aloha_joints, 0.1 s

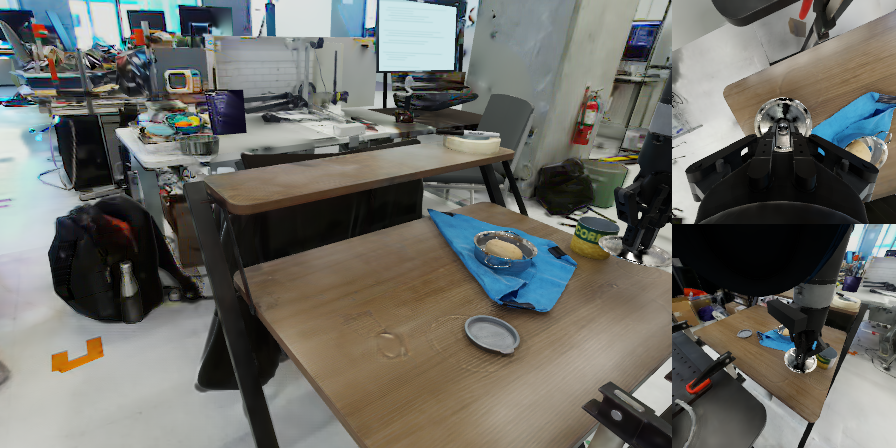R joints -220 -58 113 -145 -90 159, 511 -249 80, 0 0 -100, 31 95 0, 16. Camera 275 434 340, 77 -47 -43, -50 -86 4
[-3.833, -1.010, 1.968, -2.530, -1.567, 2.768, 0.19]

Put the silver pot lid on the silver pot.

[-3.704, -0.956, 1.864, -2.480, -1.567, 2.768, 0.00]
